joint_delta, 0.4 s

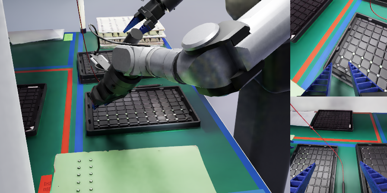R joints 34 -45 -33 -140 -61 50 -89, 328 -386 230, 81 11 -58, 12 -99 -2, 103. L joints -64 29 -70 -81 52 36 76, 450 -106 89, 36 -61 -71, -86 -51 0, 39. Camera 467 914 616, -14 -89 -44, -99 15 0

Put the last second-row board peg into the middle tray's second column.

L485552519423513538481501
